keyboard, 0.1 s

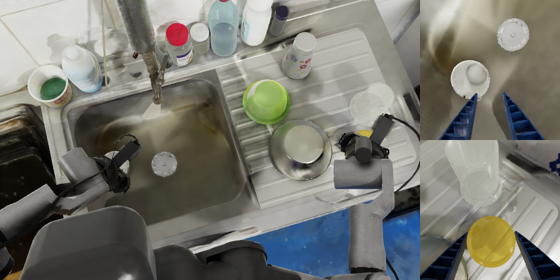R 416 1208 343, 30 81 50, 86 0 -51, 73. L -264 1315 277, 10 96 25, 77 8 -64, 39. Camera 1433, 0 96 28, 100 0 0

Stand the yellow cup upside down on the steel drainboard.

R> f1 x40 L> f7 w1 e1
